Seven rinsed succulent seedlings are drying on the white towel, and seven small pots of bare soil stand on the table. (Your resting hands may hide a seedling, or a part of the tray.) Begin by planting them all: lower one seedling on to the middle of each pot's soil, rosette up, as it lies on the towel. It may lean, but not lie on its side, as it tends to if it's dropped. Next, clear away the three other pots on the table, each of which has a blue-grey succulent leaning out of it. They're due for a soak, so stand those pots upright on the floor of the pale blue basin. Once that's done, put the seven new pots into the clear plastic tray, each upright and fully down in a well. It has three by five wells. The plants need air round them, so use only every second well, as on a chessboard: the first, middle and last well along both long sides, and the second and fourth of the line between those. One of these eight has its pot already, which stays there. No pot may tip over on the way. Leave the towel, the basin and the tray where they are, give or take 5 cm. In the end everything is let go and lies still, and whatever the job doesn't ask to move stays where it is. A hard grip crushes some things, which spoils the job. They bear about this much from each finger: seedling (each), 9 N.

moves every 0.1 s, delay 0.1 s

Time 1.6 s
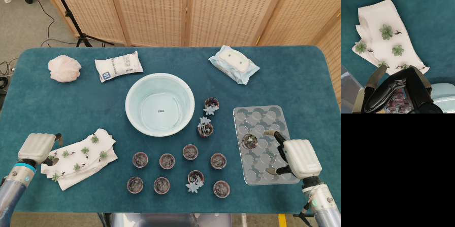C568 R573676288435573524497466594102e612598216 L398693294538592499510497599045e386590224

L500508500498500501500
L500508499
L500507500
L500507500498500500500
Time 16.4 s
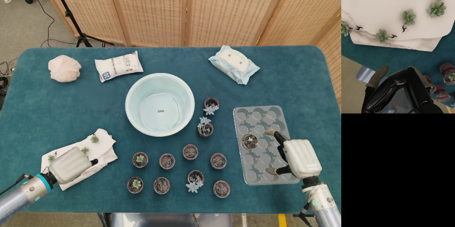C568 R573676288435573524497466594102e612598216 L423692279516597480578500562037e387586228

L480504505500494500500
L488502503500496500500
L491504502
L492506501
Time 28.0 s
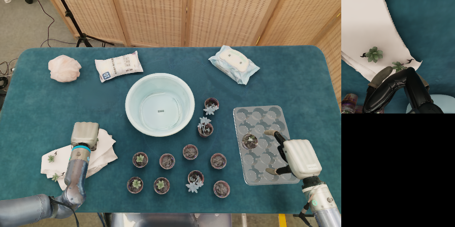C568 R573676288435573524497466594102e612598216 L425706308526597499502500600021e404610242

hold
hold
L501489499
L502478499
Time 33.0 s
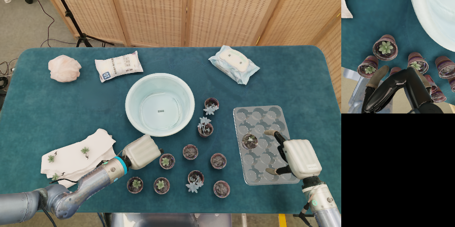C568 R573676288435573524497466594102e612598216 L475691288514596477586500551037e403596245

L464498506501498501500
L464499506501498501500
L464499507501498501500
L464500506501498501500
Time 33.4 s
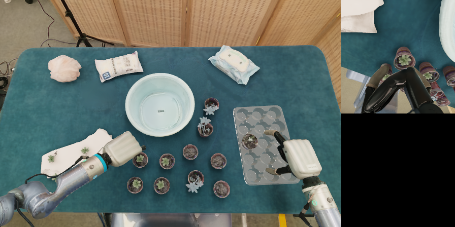C568 R573676288435573524497466594102e612598216 L459690291516596477583500555037e395593238

L463500506
L464501505501499502500
L463501506502498502500
L464501505
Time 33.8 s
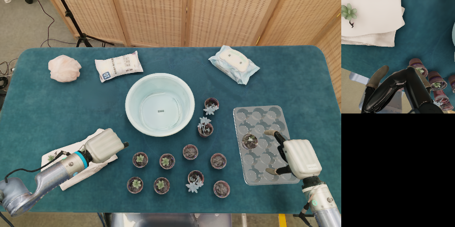C568 R573676288435573524497466594102e612598216 L447691293515596478582500557037e393590235

L464501505500498501500
L465502505501498501500
L465503505501498501500
L468504503
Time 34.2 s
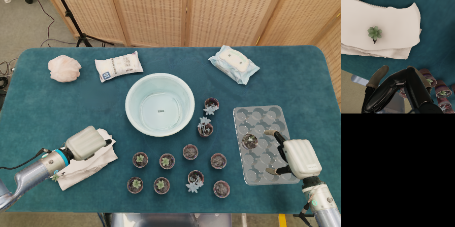C568 R573676288435573524497466594102e612598216 L432691295516597479579500561037e392590234

L480503502500499500500
L486506501
L487508501
L486508501
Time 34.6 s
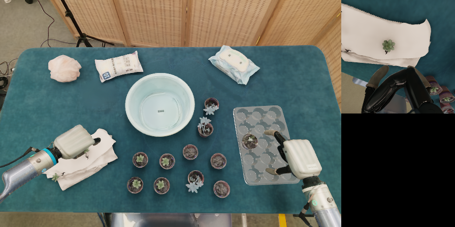C568 R573676288435573524497466594102e612598216 L423693297516597480578500562037e392592234

L490506501
L492505500
L493505499
L493504499500499501500
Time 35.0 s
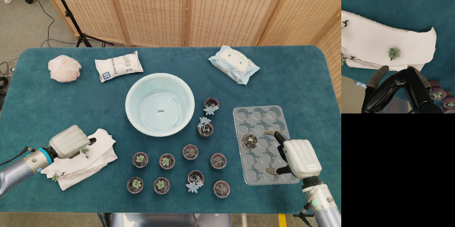C568 R573676288435573524497466594102e612598216 L419695297516597480578500562037e392595234

L494504500
L494504500
L495503500
L498502499
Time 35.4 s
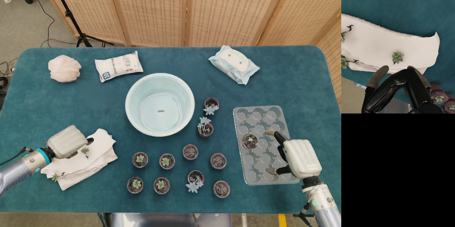C568 R573676288435573524497466594102e612598216 L416697298515597480578500563037e392596234

hold
hold
hold
L499508499
L499515499
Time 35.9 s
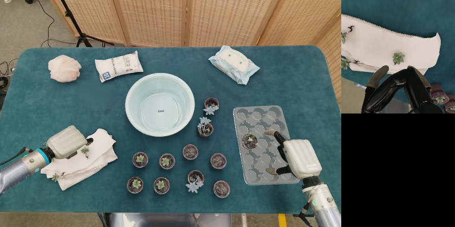C568 R573676288435573524497466594102e612598216 L416698298516597480578500563038e392599234

L499519499
L500518500
L500513499
L501508499
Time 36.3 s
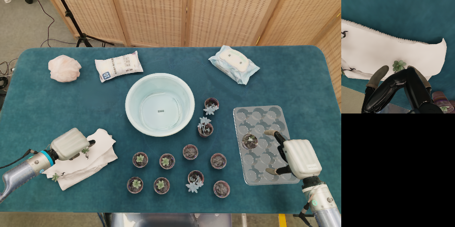C568 R573676288435573524497466594102e612598216 L416704297515597480578501563038e394605234

L500504500500500499477
L500501500500500499477
L499500500500500500490
hold
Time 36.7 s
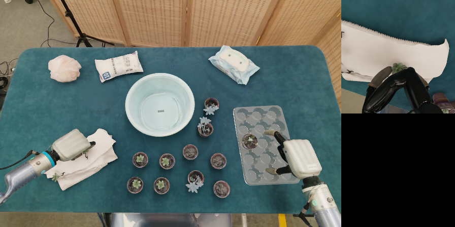C568 R573676288435573524497466594102e612598216 L416706297516597480578500563021e394606234

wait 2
L501489500
L503478500
L516474502
L528476502
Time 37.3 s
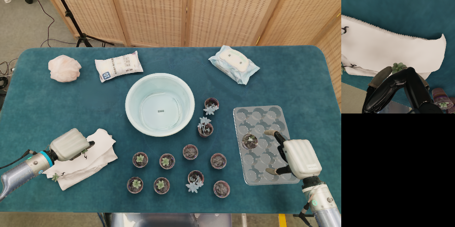C568 R573676288435573524497466594102e612598216 L417701297516597480578501563021e393601234

L536482501
L534487501
L521494500
L521496500
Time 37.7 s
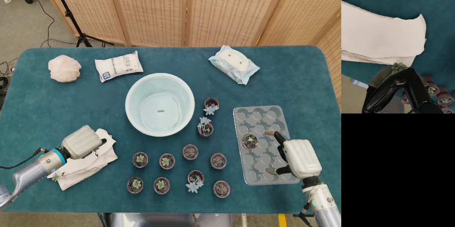C568 R573676288435573524497466594102e612598216 L430694297516597480578500562021e392592235

L528496500
L538494500
L536495500
L537497499
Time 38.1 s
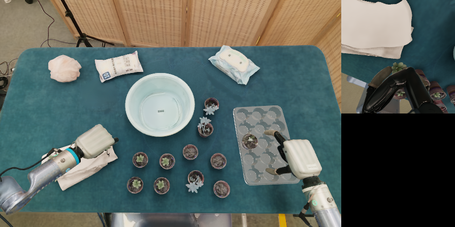C568 R573676288435573524497466594102e612598216 L443692297514597481578501562021e393593235

L537498498
L537499498
L538499498
L538499498
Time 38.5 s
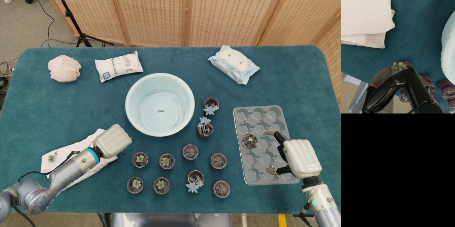C568 R573676288435573524497466594102e612598216 L456692297514597481578501562021e395595238

L538499499
L537500498
L537500497
L536501498
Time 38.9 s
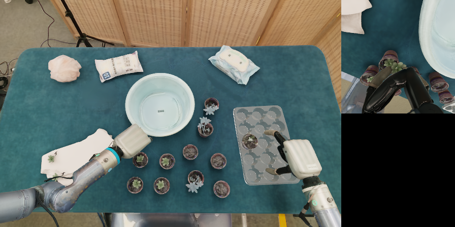C568 R573676288435573524497466594102e612598216 L471691297516597481578500563021e404596246

L537501498
L536501498
L536501498
L536502498
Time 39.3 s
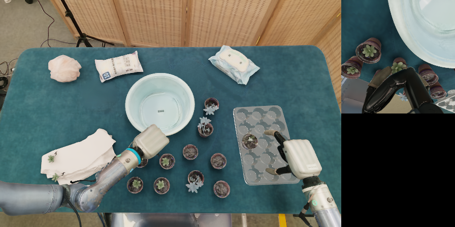C568 R573676288435573524497466594102e612598216 L487692296516597480578500563021e417598253

L536502499
L535502499
L532502500
L527503499
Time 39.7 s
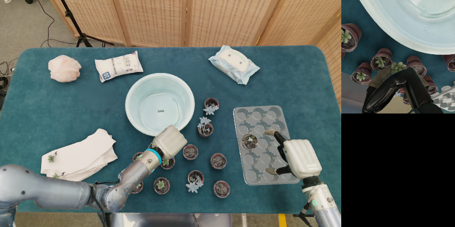C568 R573676288435573524497466594102e612598216 L499693296516597480578500563021e428600257

L522502499
L513501499
L511502500
L510504500
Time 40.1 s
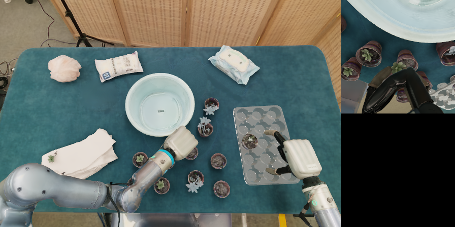C568 R573676288435573524497466594102e612598216 L507694296516597480578500563021e435602258

L511504499
L508504499
L508503500
L508503499
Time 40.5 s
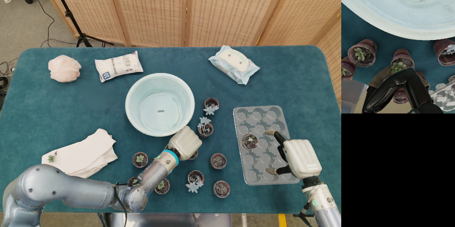C568 R573676288435573524497466594102e612598216 L510695296516597480578500563021e438603258

L508503499
L507503499
L504501499
L502500499
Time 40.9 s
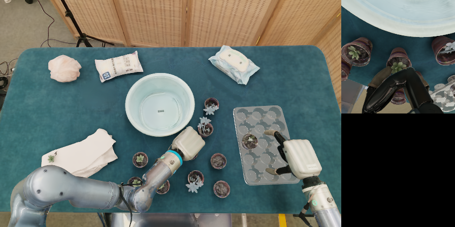C568 R573676288435573524497466594102e612598216 L513697296516597480578500563021e441605258

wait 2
L502503499
L503507498
L502504498500500500527
L500500499500500500527
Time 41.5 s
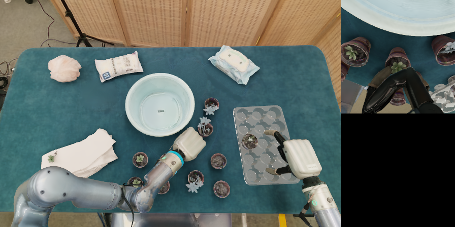C568 R573676288435573524497466594102e612598216 L514698295516597480578500563024e441605258

L495490499500500500513
L491482498500500500505
L478485498
L469491495500499500500
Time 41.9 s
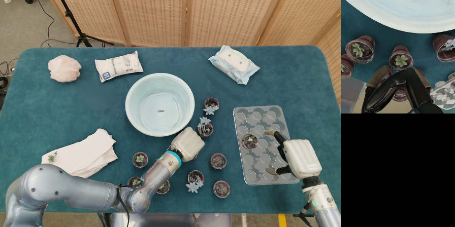C568 R573676288435573524497466594102e612598216 L511694294516597480578500563037e438602258

L463495494500498501500
L479496496
L478498496500498500500
L471498493
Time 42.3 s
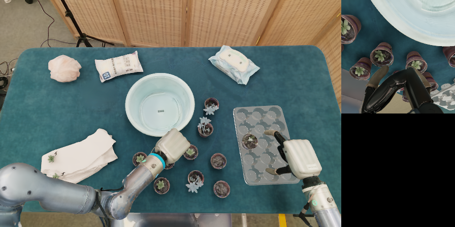C568 R573676288435573524497466594102e612598216 L500691292516597480577500564037e429599257

L463499495500497501500
L464498494
L465499493500497500500
L464500494
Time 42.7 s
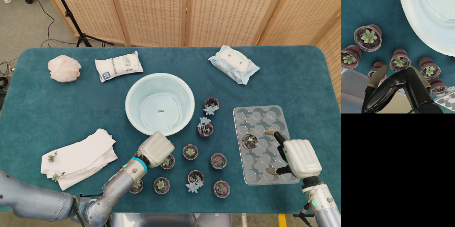C568 R573676288435573524497466594102e612598216 L486691290517597481575500567037e418597254

L465500493500498500500
L464500493500498500500
L465500492499498500500
L465500492500498500500
